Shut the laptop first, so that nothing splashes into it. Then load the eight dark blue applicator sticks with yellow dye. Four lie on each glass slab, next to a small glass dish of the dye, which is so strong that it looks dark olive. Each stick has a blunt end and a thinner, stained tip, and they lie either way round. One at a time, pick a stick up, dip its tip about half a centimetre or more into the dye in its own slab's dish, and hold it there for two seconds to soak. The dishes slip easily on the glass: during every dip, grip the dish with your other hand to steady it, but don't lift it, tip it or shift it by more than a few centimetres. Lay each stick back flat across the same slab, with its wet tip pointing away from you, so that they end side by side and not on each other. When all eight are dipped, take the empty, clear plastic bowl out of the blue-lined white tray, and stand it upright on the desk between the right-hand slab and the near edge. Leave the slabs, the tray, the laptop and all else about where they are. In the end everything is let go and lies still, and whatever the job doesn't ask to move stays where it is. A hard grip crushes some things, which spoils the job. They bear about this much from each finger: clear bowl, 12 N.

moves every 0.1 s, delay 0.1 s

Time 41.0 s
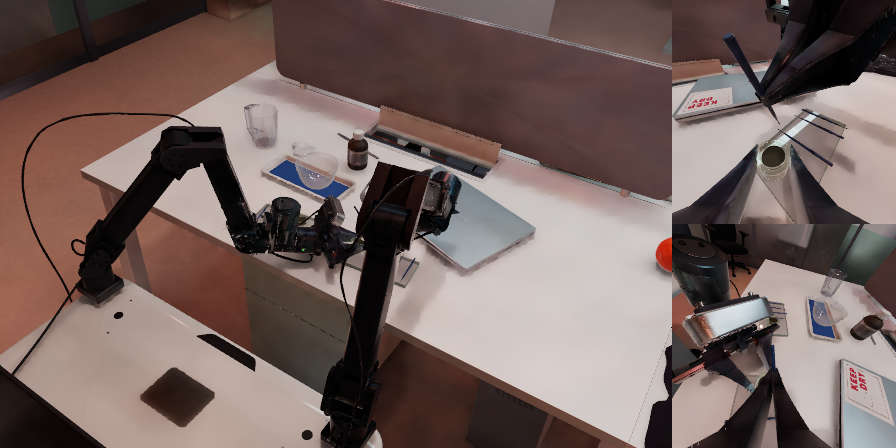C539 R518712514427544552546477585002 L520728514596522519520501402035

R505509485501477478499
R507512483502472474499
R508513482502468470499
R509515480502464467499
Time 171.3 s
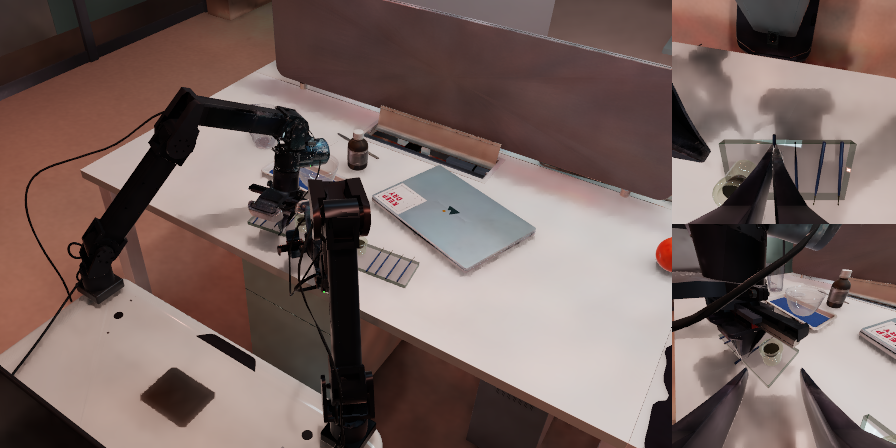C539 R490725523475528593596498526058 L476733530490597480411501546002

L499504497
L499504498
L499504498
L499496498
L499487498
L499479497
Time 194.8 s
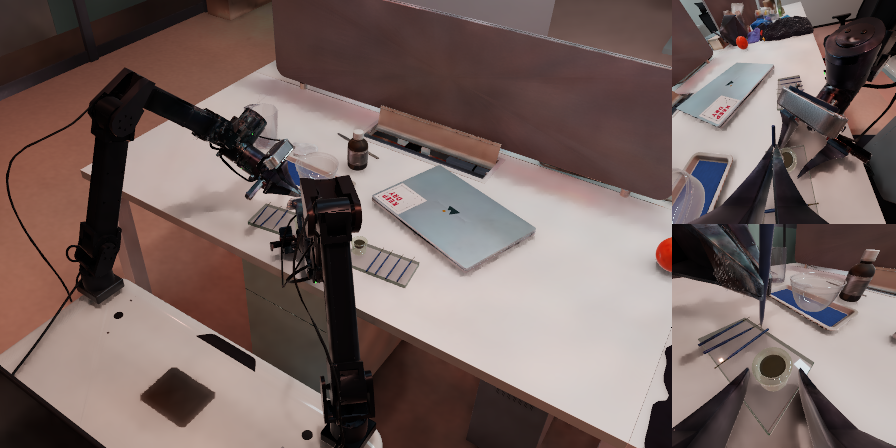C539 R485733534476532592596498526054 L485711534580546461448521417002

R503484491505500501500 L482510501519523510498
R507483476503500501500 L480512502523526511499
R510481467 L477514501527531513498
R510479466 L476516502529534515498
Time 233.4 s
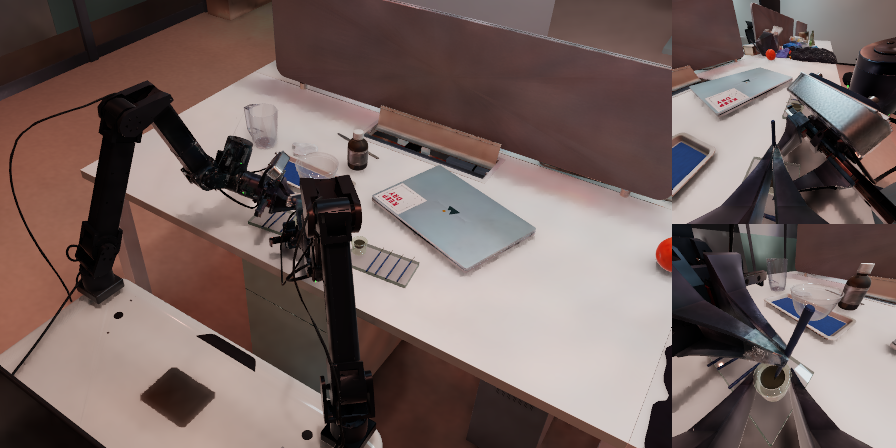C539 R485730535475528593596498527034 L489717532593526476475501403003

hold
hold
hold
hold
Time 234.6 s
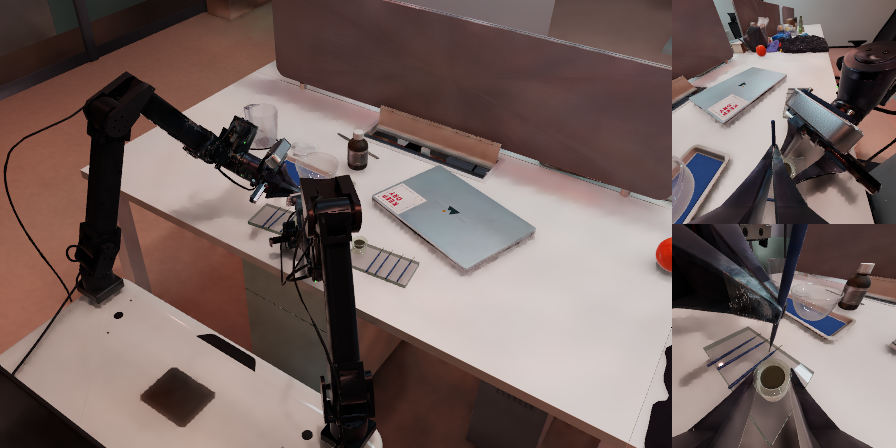C539 R485730535475528593596498527034 L487711534588536469462512408002

R500500500500500500522 L486506497513518507498
R500497502501500500514 L485506497514519508498
R500491504504500500500 L484506499516520508498
R502477495504500500500 L481509501521524510498
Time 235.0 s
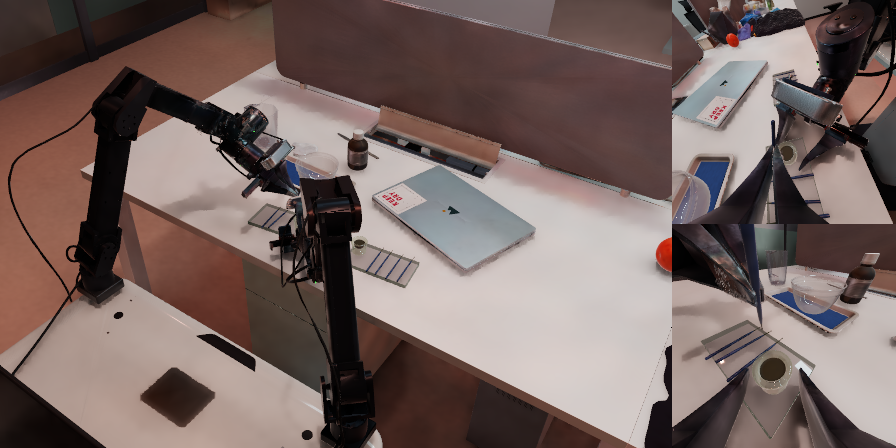C539 R485732534475530592596498527055 L484712535576550459442524422002

R505466485 L477511502524528512498
R515462472503505501500 L473513502528533515498
R524469463502510501500 L471515503530536516498
R537477453503518500500 L470516504532539517498
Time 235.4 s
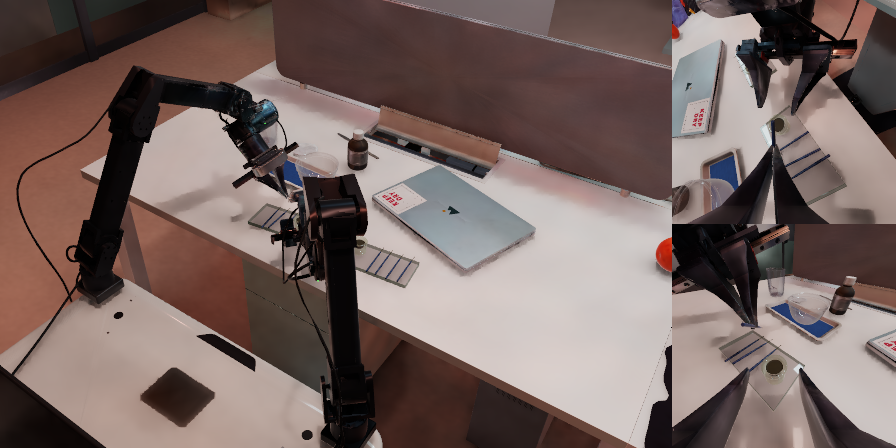C539 R488721526478527594597498524055 L477716539551575458416534458002

R546479447505523500500 L470518506533539518498
R550480444506525501500 L470519508534539518498
R551479444507525501500 L471518510534539518498
R550479444507524501500 L476519509527532514498
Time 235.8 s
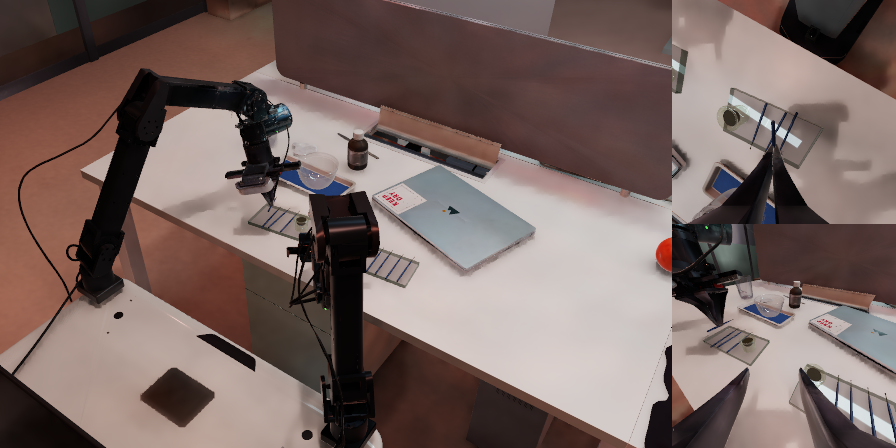C539 R505714505505524597600496496055 L468723541515597481403518517002

R549480445506523501500 L482522509520524510498
R544484449505520501500 L490521505511513505498
R540490454503518501500 L495516503505505502498
R534494460501515500500 L498506501
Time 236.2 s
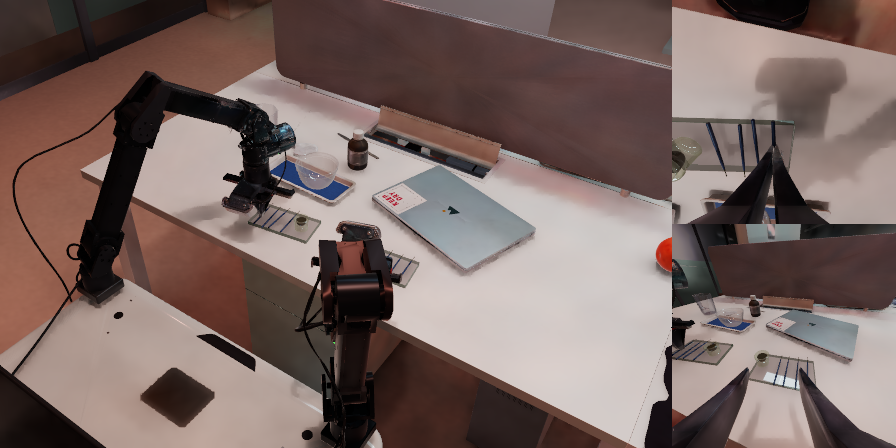C539 R523706484532515594595499468055 L463732543501600501410501544002

R530496464501513500500 L497501500
R525499468499511501500 L498501500499501501514
R523499471499509501500 L498501500499501501512
R522501473498508501500 L497501499499501501508
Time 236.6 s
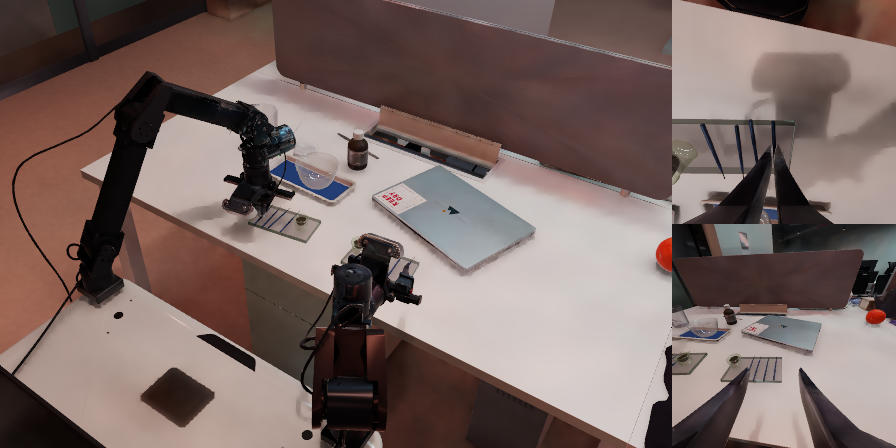C539 R534702470547511587588501452055 L463733543502600502410501545010

R519503475498506501500 L497501498
R519502474498505501500 L497488498
R520501473497505501500 L498475498499499501500
R518501474497504501500 L506465505497482497508
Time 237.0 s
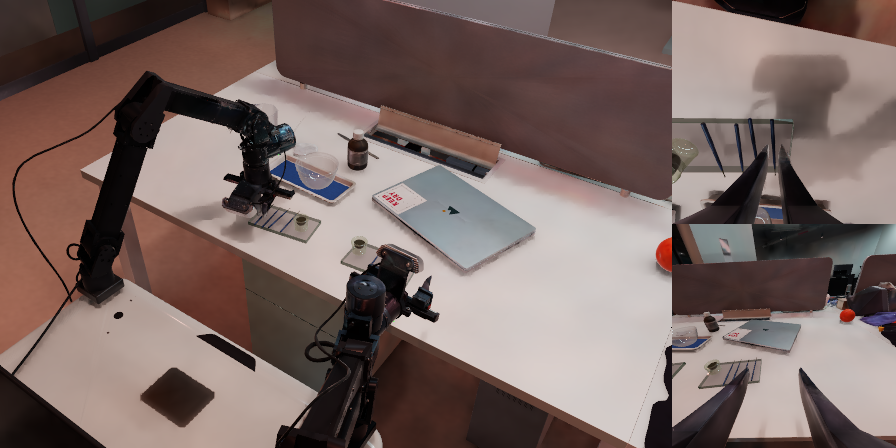C539 R544699460557509582582503443055 L463731543501600502411500545014

R516499476498503501500 L513461512495466493508
R507500487 L516466514493455490511
R499501498 L517473514491451490507
R498499501 L520482515490450490506
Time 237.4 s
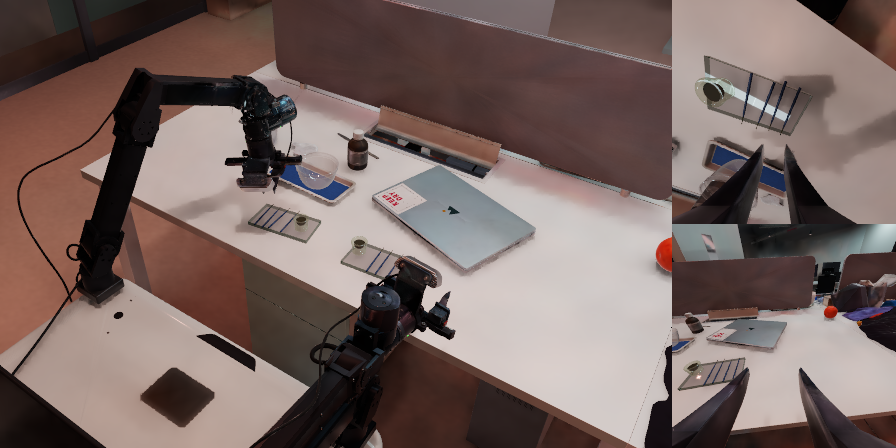C539 R550699452561511578579503438055 L468718549511599500401511506026

R499497501 L522488517490449489500
R499497501 L523494518491449488500
R499497501 L525496519492449488500
R499498500 L527497522492449487500
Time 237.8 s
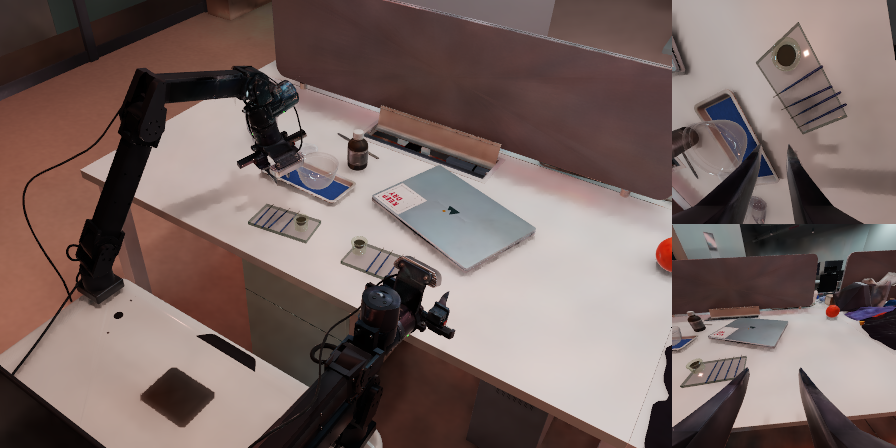C539 R549699452560512579579503439055 L475715556523597501419520445030

L528497523492450487500
L527498523493458489500
L525498522495466491500
L515498514497480495500
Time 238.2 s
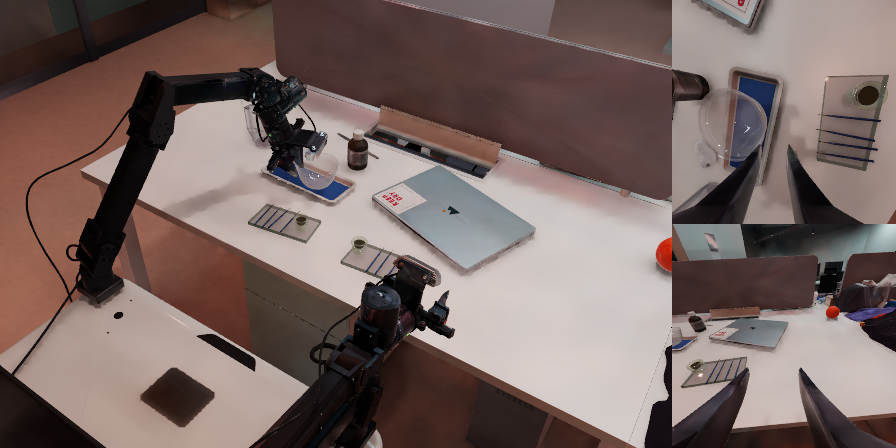C539 R549699452560511579579503439055 L484715565532594509464521409030

L506497506499491497500
L502496502500497498500
L502496502
L501496501
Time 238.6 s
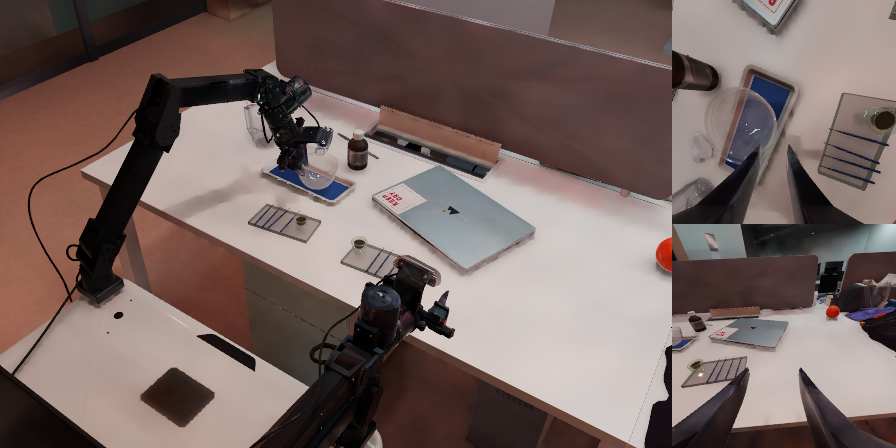C539 R549699452560511579579503439055 L487716567533594511476520405030

L501496501
L501496501
L501495501
L501496501
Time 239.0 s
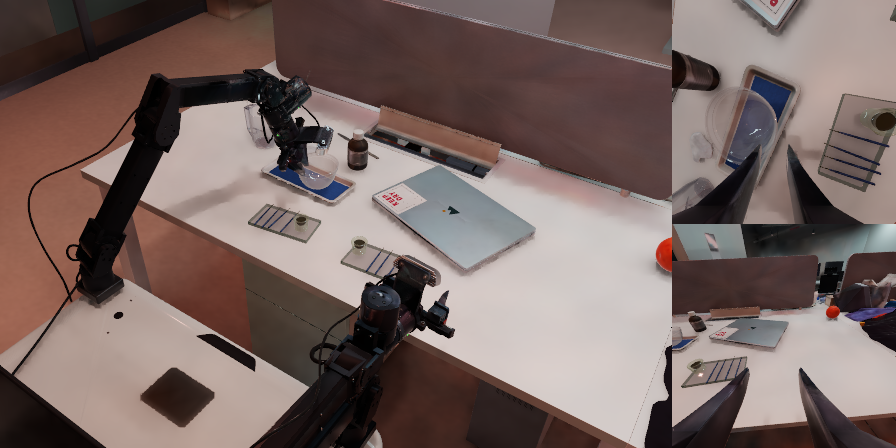C539 R549699452560511579579503439055 L487716567533594512476520405030

L501497500
L501498500
hold
hold
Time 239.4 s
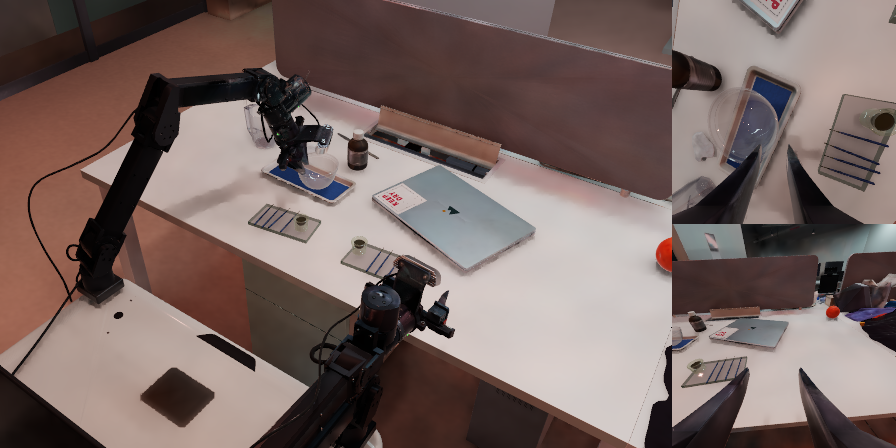C539 R549699452560511579579503439055 L487715567534593512477521405030

hold
L504507499
L509514498500501500500
L510521498500501501496
L508526499
L505525501500500502494
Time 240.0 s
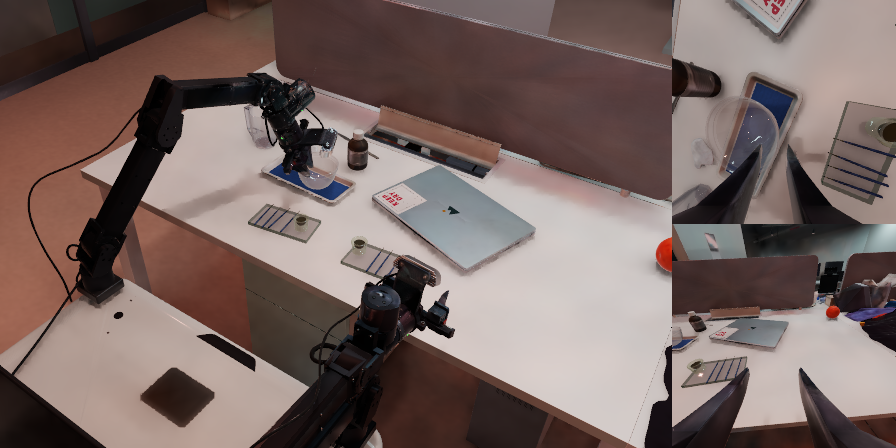C539 R549699452560511579579503439055 L490718567535593512476522405028

L505523503
L503516501
L501511500
L499506500500500501488
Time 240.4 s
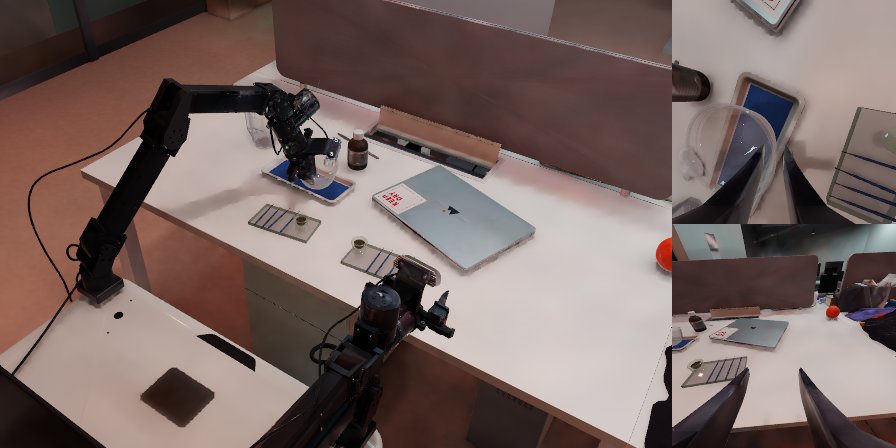C539 R549699452560511579579503439055 L492724567535593512476522405023

L498506500499500501488
L498507500499500502493
L499506499
L498505499
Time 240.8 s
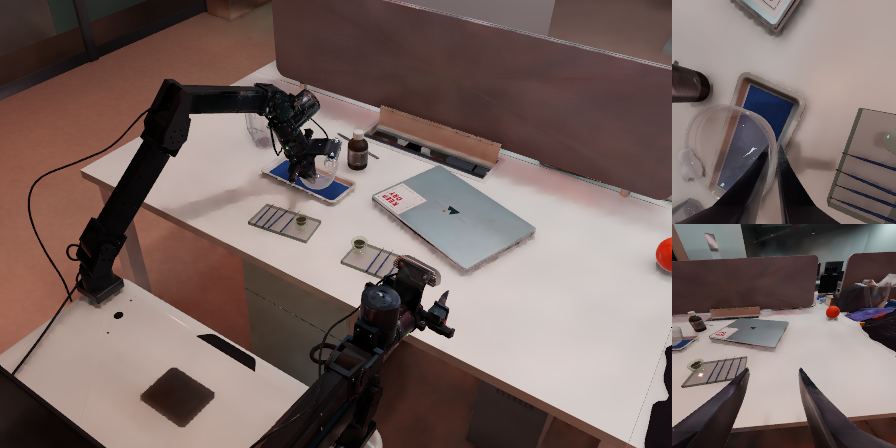C539 R549699452560511579579503439055 L492724567535593512476521405011

L498502500
hold
L499501500500500500495
L499501500500500500495
hold
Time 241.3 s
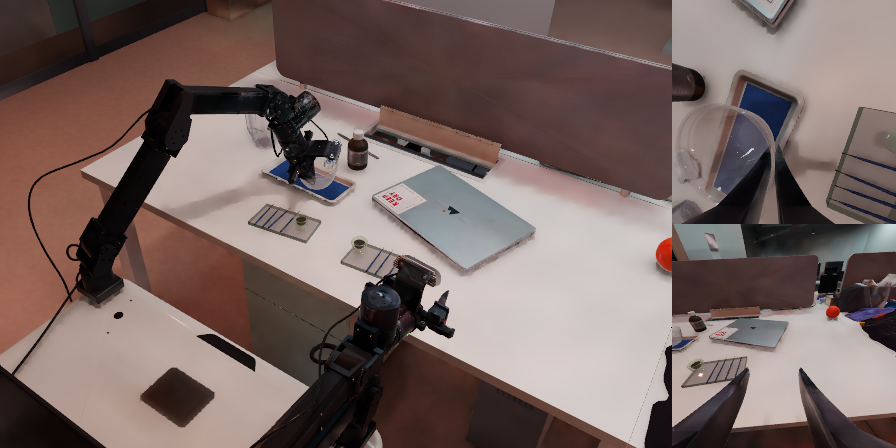C539 R549699452560511579579503439055 L492725567534593512476521405005

hold
hold
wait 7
L501487497
L501474494
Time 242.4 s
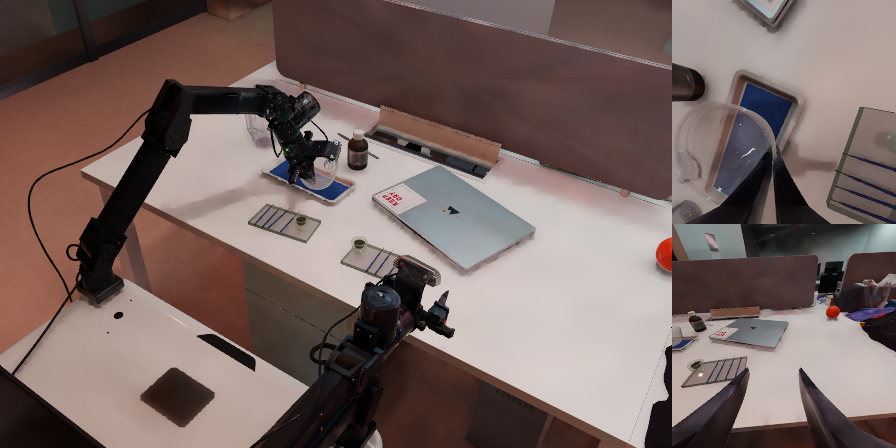C539 R549699452560511579579503439055 L491725567534593512476521405003

L504466480500503500500
L508465466501506500500
L512475445500512500500
L513483432500515500500
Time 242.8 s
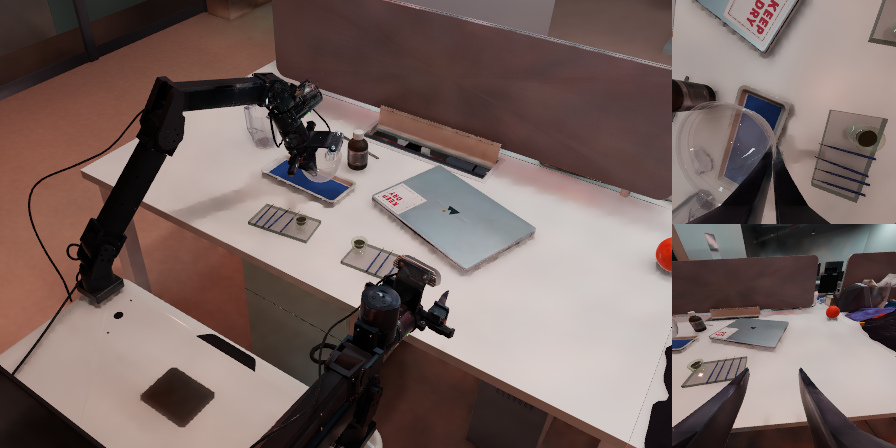C539 R549699452560511579579503439055 L494714558535593510470521407003

L514492426500518500500
L516495426500519499500
L517497428500519499500
L516498427500519499500
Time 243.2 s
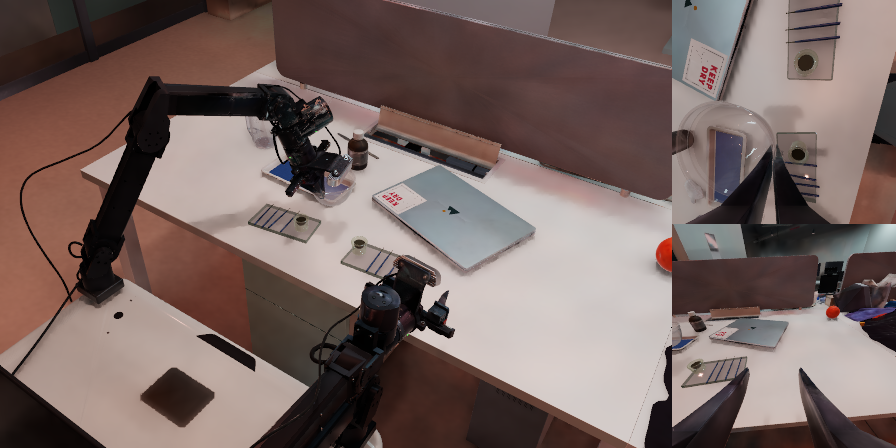C539 R549699452560511579579503439055 L499711530535594502449521416003

L516498426500519499500
L516498426500519499500
L516498427500519499500
L515499428500519499500
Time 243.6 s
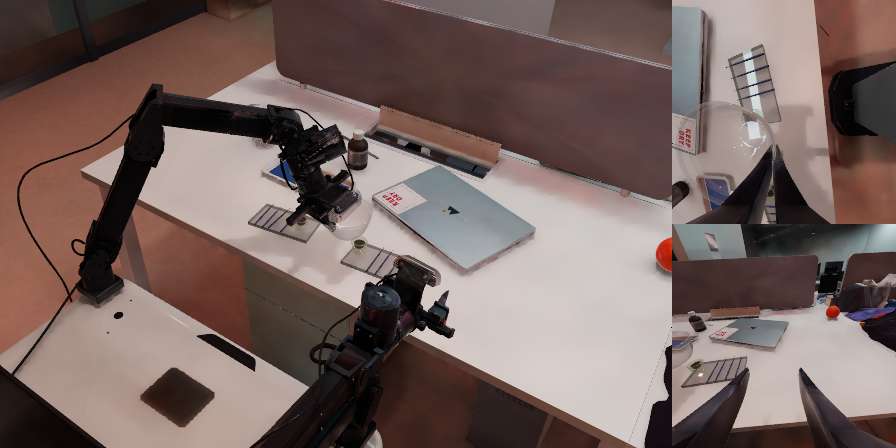C539 R549699452560511579579503439055 L505711501535593493430521432003

L512510441499513500500
L509521454499507501500
L506527475
L504528491
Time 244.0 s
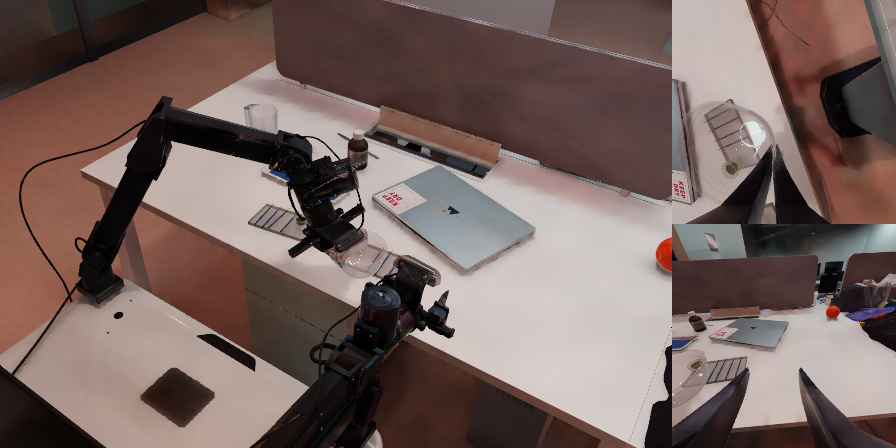C539 R549699452560511579579503439055 L509715479533593486419521445003

L504517499
L504507501
L503501501
L501501501
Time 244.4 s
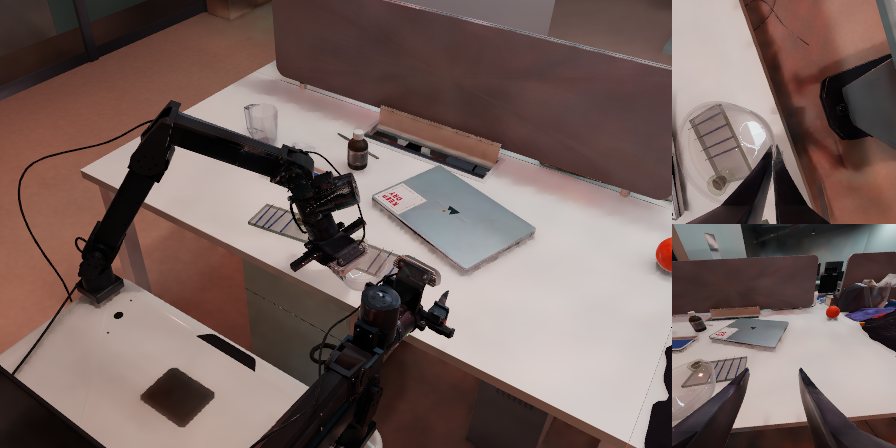C539 R549699452560511579579503439055 L509720478534593486420521444003

L501502501
hold
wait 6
L500506500
L500513500
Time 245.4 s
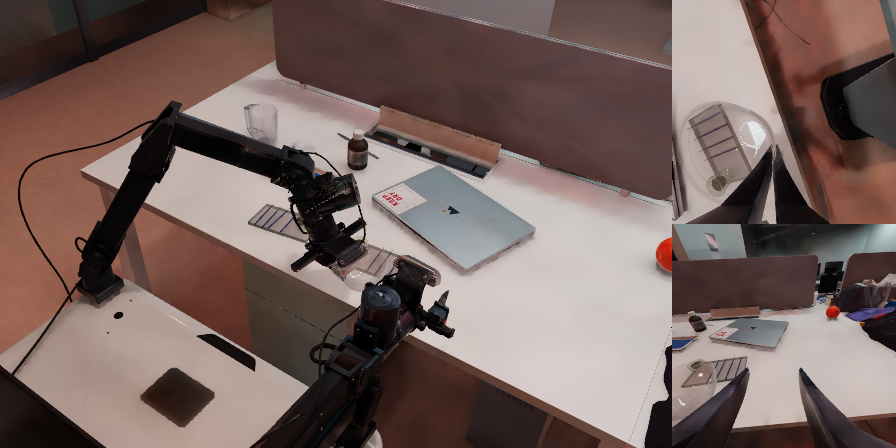C539 R549699452560511579579503439055 L510721478534593487420521444003

L500514499
L500511499
L500505500
L500502500
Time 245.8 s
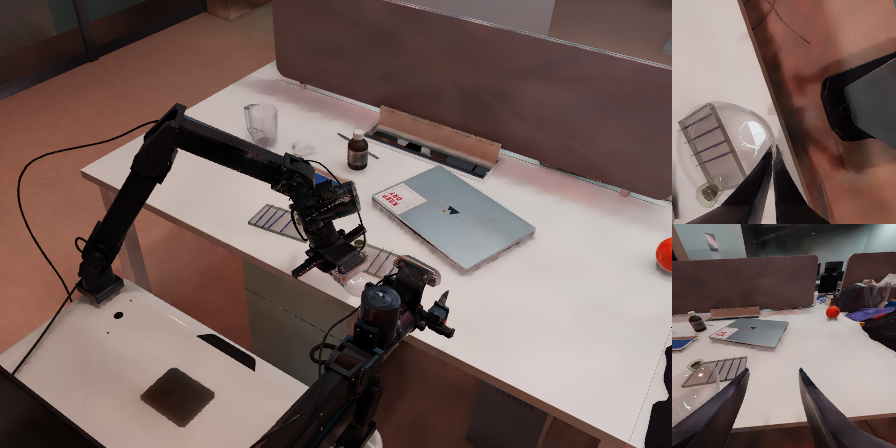C539 R549699452560511579579503439055 L510725478534593487420521444003

hold
hold
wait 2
L499501499500500500523
L499501499500500500523
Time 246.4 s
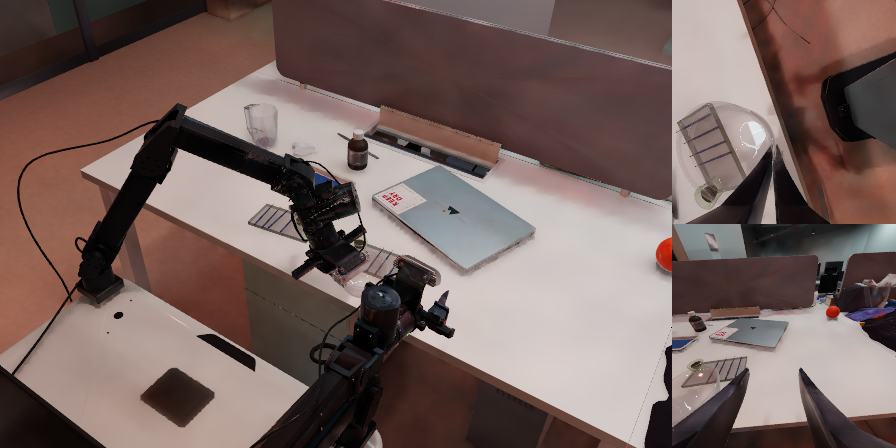C539 R549699452560511579579503439055 L510725478534593487420521444008

L499501500500500500513
hold
hold
hold
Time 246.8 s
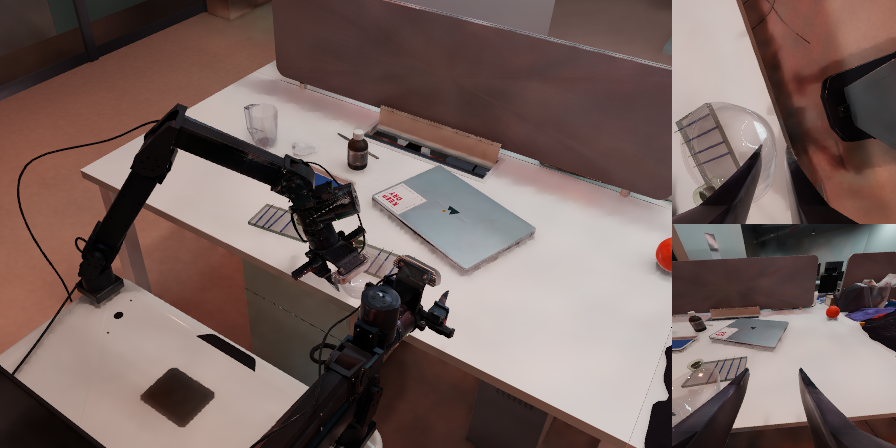C539 R549699452560511579579503439055 L510726478534593487420521444026

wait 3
L496488501
L492477503
L490466504500500500514
L490461504500500500514
L492463503500500501524
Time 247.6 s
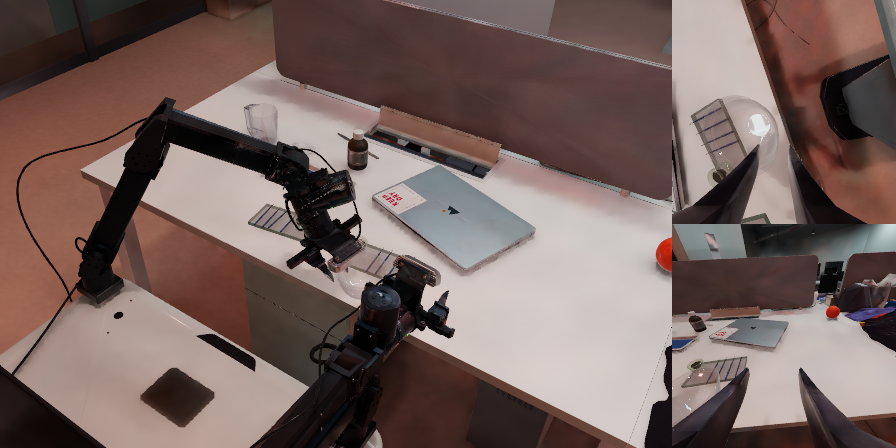C539 R549699452560511579579503439055 L507717479534593487420522443036

L493466502500500501517
L494482502500500501508
L496494501
hold
